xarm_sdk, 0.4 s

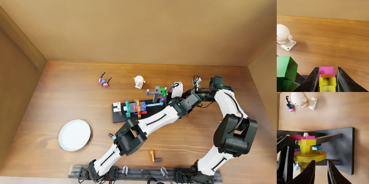R 407 -211 145, 28 75 -60, 9 -64 -76, 18. L 423 -138 167, 86 14 -49, 15 -99 -2, 25. Camera 12 40 895, 49 1 -87, 3 -100 0
right.set_servo_cartesian([407.2, -211.3, 144.8, -128.3, -14.4, -9.2])
right.set_gripper_position(163)
left.set_servo_cartesian([422.9, -137.9, 167.4, -177.7, -60.6, 6.7])
left.set_gripper_position(225)

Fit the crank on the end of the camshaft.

right.set_servo_cartesian([407.2, -211.3, 144.8, -128.3, -14.5, -9.2])
right.set_gripper_position(164)
left.set_servo_cartesian([401.8, -143.3, 243.9, -183.6, -61.9, 9.1])
left.set_gripper_position(214)
